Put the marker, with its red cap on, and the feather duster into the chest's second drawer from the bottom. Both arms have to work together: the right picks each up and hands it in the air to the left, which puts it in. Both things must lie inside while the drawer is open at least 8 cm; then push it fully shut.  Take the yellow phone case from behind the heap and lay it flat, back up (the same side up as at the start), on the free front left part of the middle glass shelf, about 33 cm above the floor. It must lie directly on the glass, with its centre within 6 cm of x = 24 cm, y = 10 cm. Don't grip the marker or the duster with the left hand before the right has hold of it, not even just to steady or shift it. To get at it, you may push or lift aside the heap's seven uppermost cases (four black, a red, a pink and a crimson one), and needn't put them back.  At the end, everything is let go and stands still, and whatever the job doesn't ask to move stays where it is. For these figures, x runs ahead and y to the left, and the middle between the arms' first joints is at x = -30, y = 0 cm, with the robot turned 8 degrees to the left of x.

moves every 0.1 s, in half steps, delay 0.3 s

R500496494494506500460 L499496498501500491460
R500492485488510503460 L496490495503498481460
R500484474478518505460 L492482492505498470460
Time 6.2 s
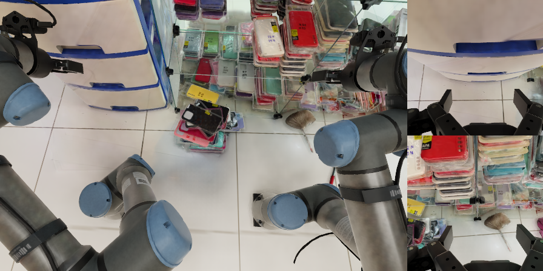C570 R593634343504586551600500492087 L395636353500588548600502496088

R499480468473522507470 L491478489506498463460
R498476464471526508486 L491474489506498456460
R498478464471524508494 L489474489507496456460
R499480468474522506500 L490476491505496461472
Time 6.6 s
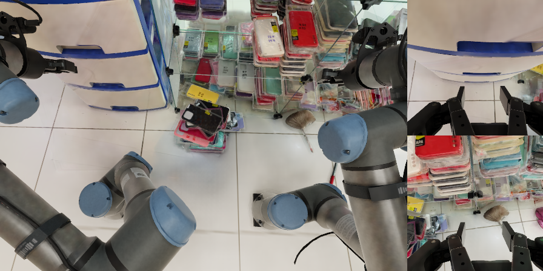C570 R593632340506590542599501484050 L395634352511586550599489497049

R501482471476520506500 L492480490505498465487
R500486478482516503500 L493484494504498474500
R499490483486512504500 L493488494504498479500
R499494492492506501500 L497492497502498490500
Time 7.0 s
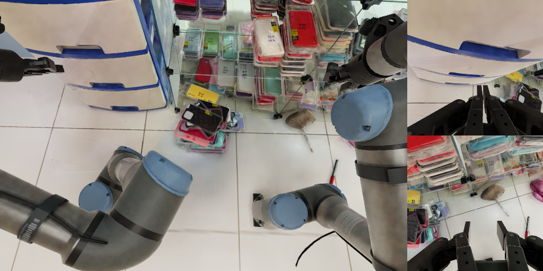C570 R593628333507597525595501469040 L393630350532578553593463498002

R500496496 L497496499
hold
hold
hold
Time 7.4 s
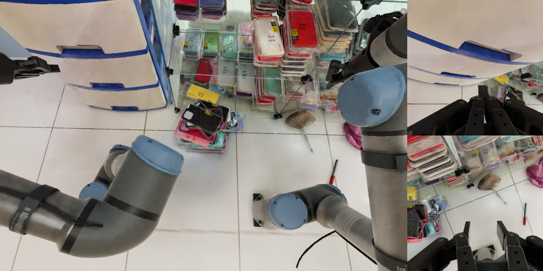C570 R593627331507598516593500463040 L392628349540573555588453498000

L498510505500502496500
L490538517500506480500
L483576531503512460500
L479610543505514439500
L482632549508510427500
L488642548509504418500
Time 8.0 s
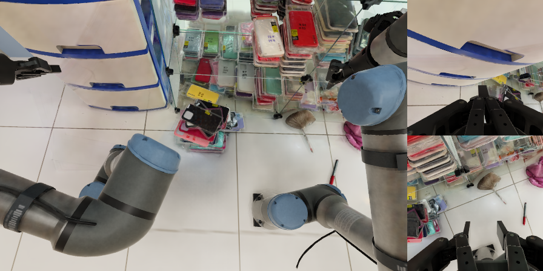C570 R593627331507598516593500463040 L391632350547570554585447496000

L497642545510496416500
L504634540507490419500
L509622533504484427500
L513602525501482436500
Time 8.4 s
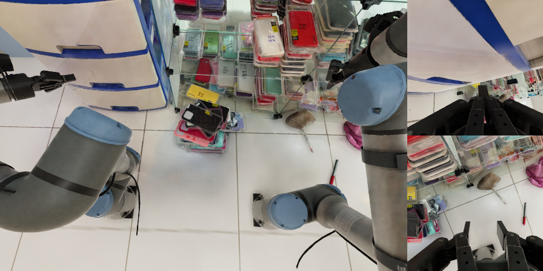C570 R593627330507598516593500463040 L389655359575538554551415489000

L513578516500482452500
L508548510498488470500
L503522503499494487500
L501506502
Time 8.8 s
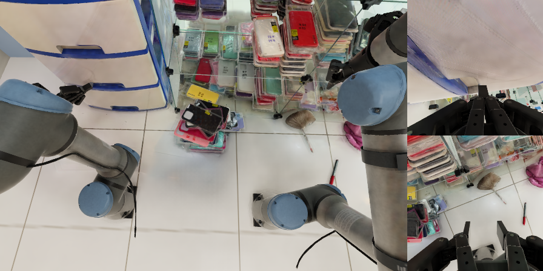C570 R593627330507598516593500463040 L390676365579501562510401489000

hold
hold
hold
hold
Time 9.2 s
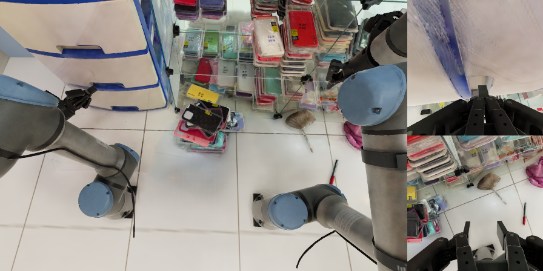C570 R593627330507598516593500463040 L391681365576495565502401490000

L514498512
L541498535
L551498544
L536498528
L509500507
hold
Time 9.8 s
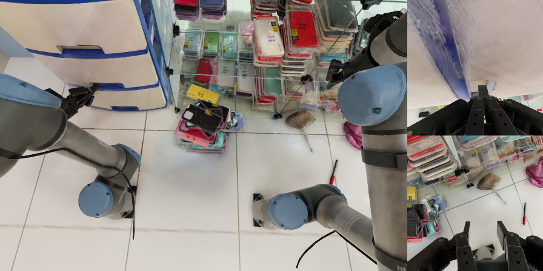C570 R593627330507598516593500463040 L393681368576494565501401490000

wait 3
L500498500
L500496500498500501500
L500496500
hold
L500498500
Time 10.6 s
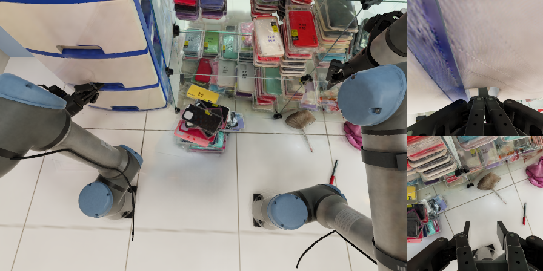C570 R593627330507598516593500463040 L398681371576494565501401490000

L500496500
L500496500
L500496500
L498496501
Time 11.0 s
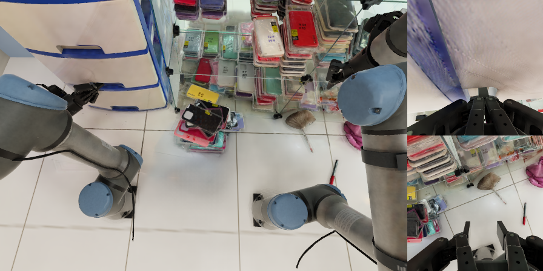C570 R593627330507598516593500463040 L398680371576495565502400491000

L498496501
L500500500
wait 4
L500498500
L500496500
L499496487
L501498476
L499500468
L500500470
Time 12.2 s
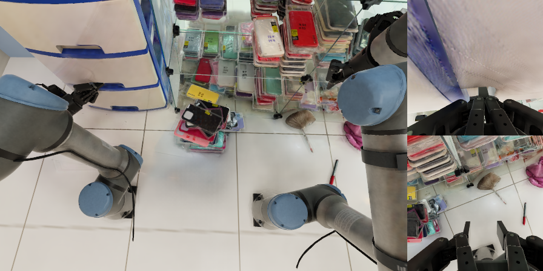C570 R593627330507598516593500463040 L398680371576495565502400490000

L500498470
L499498468
L501498467
L500500470
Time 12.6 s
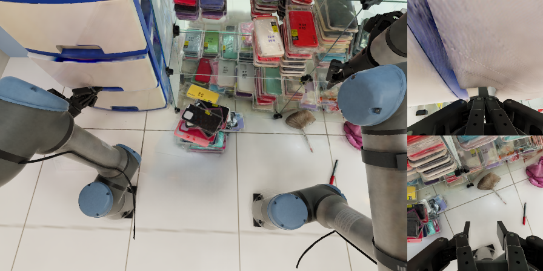C570 R593627330507598516593500463040 L398679366576495565502400491000

L500500470
L500500470
L499500468
L500500470
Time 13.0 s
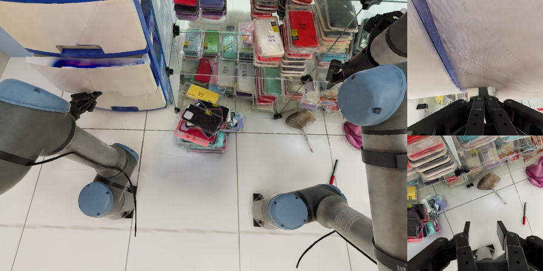C570 R593627330507598516593500463040 L398679360576495565502400490000

L500500470
L499498468
L501498467
L500498470
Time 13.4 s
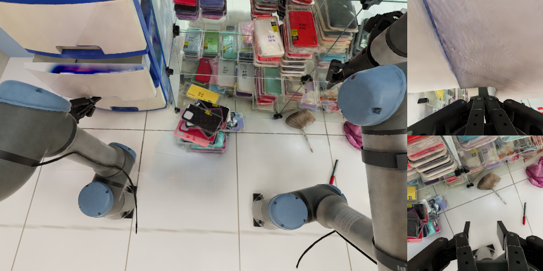C570 R593627330507598516593500463040 L398679355576495565502400490000

L500500470
L499500468
L499500468
L501500471
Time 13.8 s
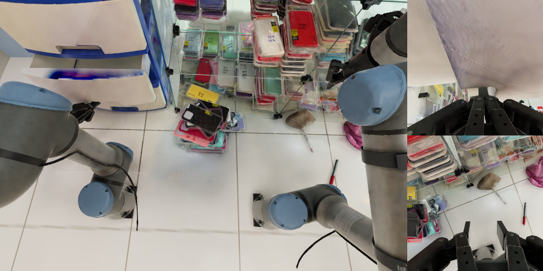C570 R593627330507598516593500463040 L398679349576495565502400490000

L500500470
L499500468
L499498466
L501500471
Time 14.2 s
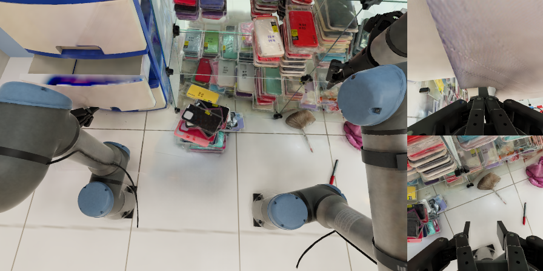C570 R593627330507598516593500463040 L397679344576495565502400490000

L501500471
L500500470
L499498466
L500498470
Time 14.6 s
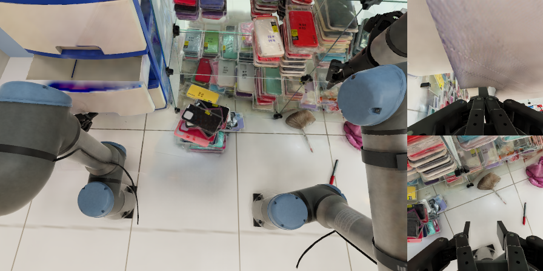C570 R593627330507598516593500463040 L397679338576495565502400490000

L500498470
L502498469
L501498467
L501498471
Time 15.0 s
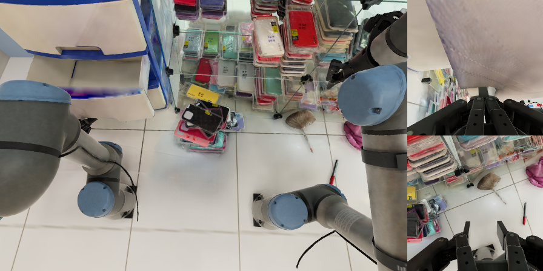C570 R593627330507598516593500463040 L397679333576496565502400490000

L501506482
L501514493
L492514492
L480508484
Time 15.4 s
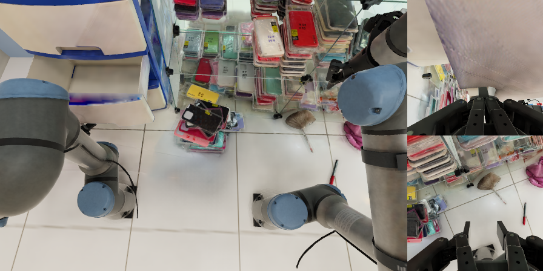C570 R593627330507598516593500463040 L397679327576496565502400491000

L474502479
L483502485
L483502485
L480502484
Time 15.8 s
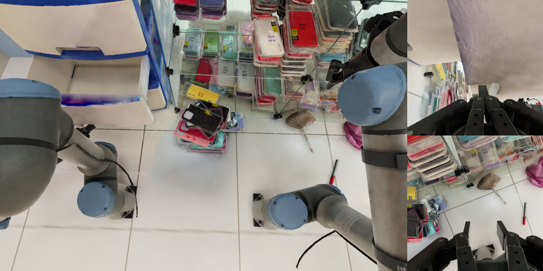C570 R593627330507598516593500463040 L396681325576495565502400490000

L474502479
L484502487
L490494491
L494486496
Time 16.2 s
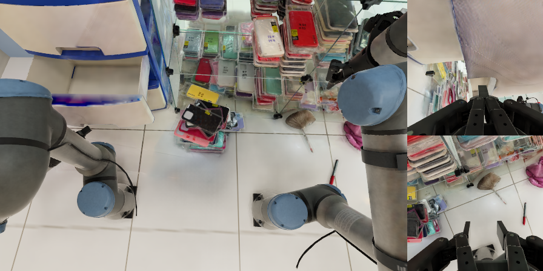C570 R593627330507598516593500463039 L392681322576495565502400490000

L491464493
L487450490
L484436487
L484434487
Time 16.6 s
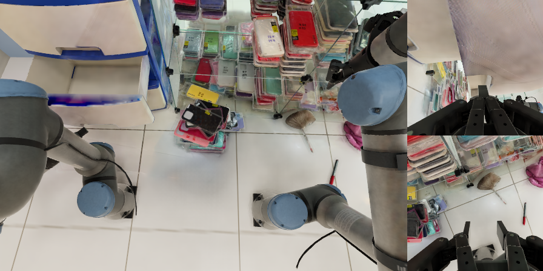C570 R593627330507598516593500463039 L390679320576495565502400490000

L484430487
L484430487
L485430489496498500500
L485432491490496498500
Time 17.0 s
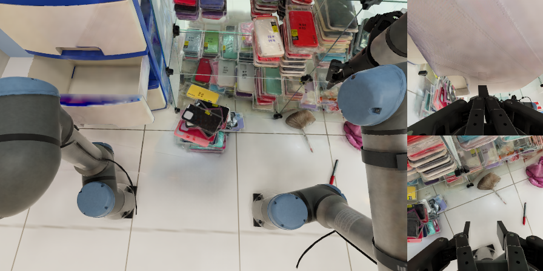C570 R593627330507598516593500463039 L388670318576495565502400490000

L490432496476492495500
L492432501467490494500
L500432511460488493500
L503434518460488493500
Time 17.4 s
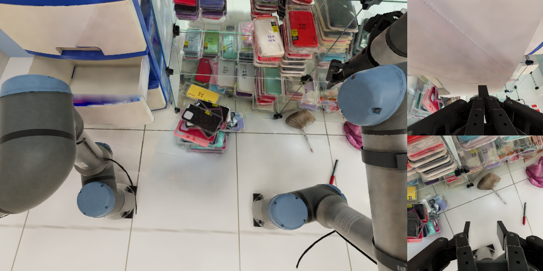C570 R593627330507598516593500463039 L385655316575497566501400495000

L512440528459486491500
L517444536460486493500
L528454545460486493500
L533460547460488493500
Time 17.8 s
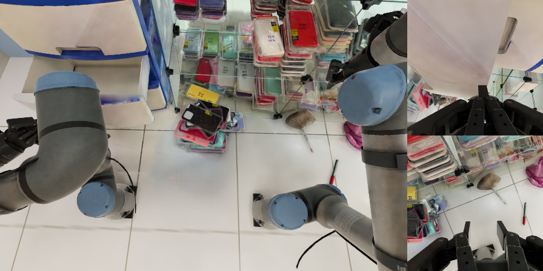C570 R593627330507598516593500463039 L385643319570510571496402519000

L538464545459488491500
L543462540459488491500
L548462532460488493500
L552460526460486493500
